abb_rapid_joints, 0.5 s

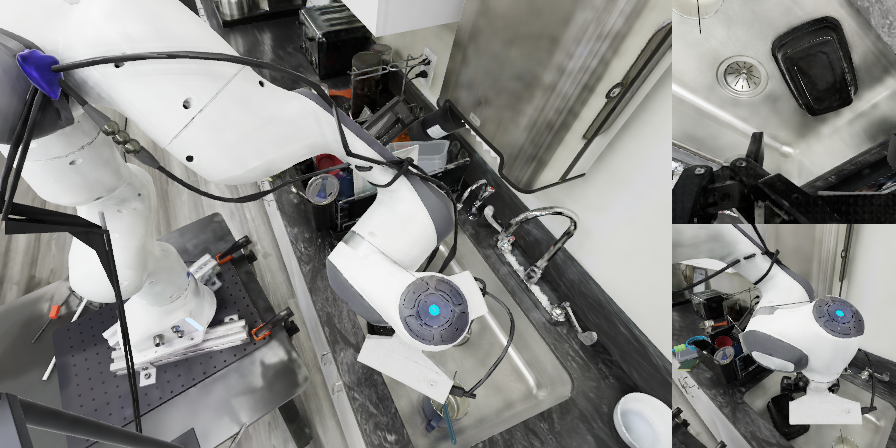R joints -19 5 -30 -134 37 133 -107, 392 -336 189, 33 23 -92, -52 85 3, 88. Camera 120 -489 841, 32 51 -80, 85 -53 0
MoveAbsJ [-18.7,4.6,-30.2,-133.9,36.5,133.4,-107.4], vmax, fine, tool0;
g_MoveTo 87.9;

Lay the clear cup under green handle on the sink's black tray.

MoveAbsJ [-15.8,-11.9,-22.4,-147.8,22.4,141.2,-80.9], vmax, fine, tool0;
g_MoveTo 87.8;
